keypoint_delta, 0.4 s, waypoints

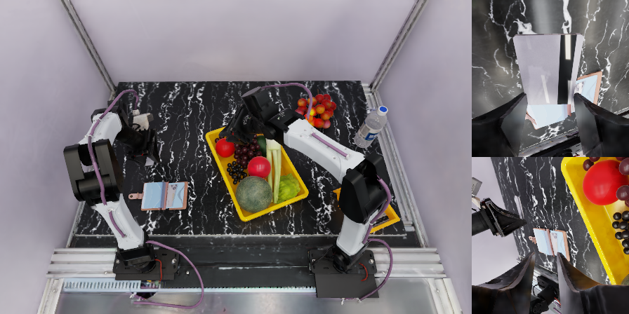R -38 754 521, -57 68 46, 70 70 -16, 24. L -313 889 510, 34 93 15, 94 -33 -10, 53. Camera 963, -1 86 50, 100 1 0

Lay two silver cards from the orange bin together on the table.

R603481478546542503563529487 L471518525420536514424489500
